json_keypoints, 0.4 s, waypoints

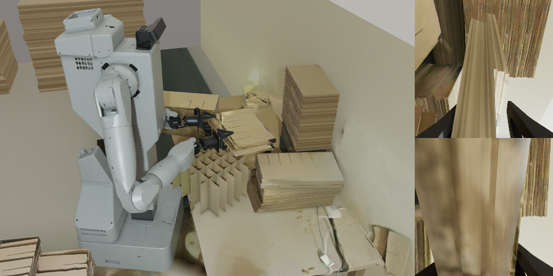R 470 75 325, 87 50 0, 0 0 100, 46. L 371 221 326, 99 17 -2, 1 0 100, 46. Camera 514 -1540 1420, -8 82 -56, 99 10 0
{"right": {"points": [366.1, 15.1, 324.4, 470.3, 74.7, 291.5, 470.0, 75.0, 357.6]}, "left": {"points": [252.3, 200.6, 327.8, 371.1, 221.0, 358.8, 370.1, 220.8, 293.2]}}

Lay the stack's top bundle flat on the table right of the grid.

{"right": {"points": [366.7, 14.4, 322.2, 470.8, 74.1, 311.8, 470.7, 74.2, 333.2]}, "left": {"points": [253.1, 199.5, 328.3, 371.7, 221.2, 372.8, 370.5, 220.7, 280.4]}}
